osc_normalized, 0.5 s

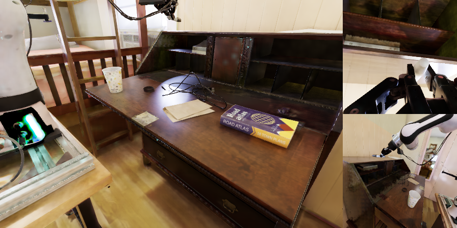R 741 69 317, 67 12 -73, -17 99 0, 16. Camera -31 -639 268, 65 60 -46, 68 -74 -1

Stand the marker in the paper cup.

[-0.295, 0.040, -0.043, -0.024, 0.170, -0.248, 1.00]
